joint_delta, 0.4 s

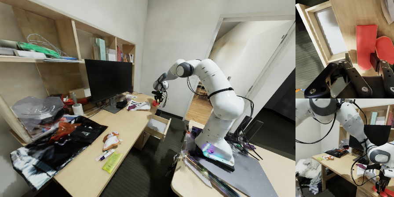R joints -17 47 -18 -94 18 136 57, 567 -367 36, -3 1 -100, 99 -15 -3, 47. Camera 180 600 554, 46 -79 -42, -83 -54 12

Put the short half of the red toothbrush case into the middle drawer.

R487536512531512518508500
